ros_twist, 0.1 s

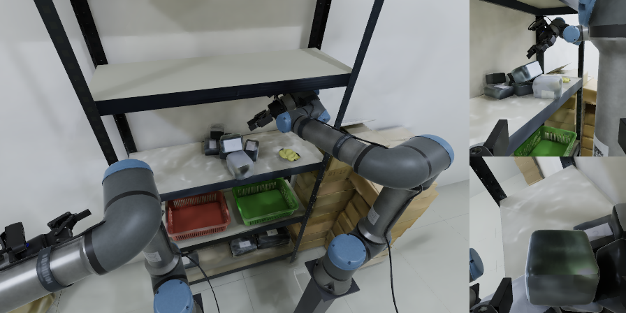R 516 -92 159, 4 87 -49, 91 -24 -34, 87. L 182 478 147, 40 -92 3, -92 -40 2, 88. Camera -303 205 729, 73 -21 -65, -27 -96 1

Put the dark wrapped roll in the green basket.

right_twist: {linear: {x: -0.013, y: 0.001, z: -0.009}, angular: {x: -0.01, y: -0.01, z: -0.04}}
right_gripper: {position: 0.088}
left_twist: {linear: {x: -0.040, y: 0.061, z: 0.001}, angular: {x: -0.04, y: -0.04, z: 0.04}}
left_gripper: {position: 0.088}
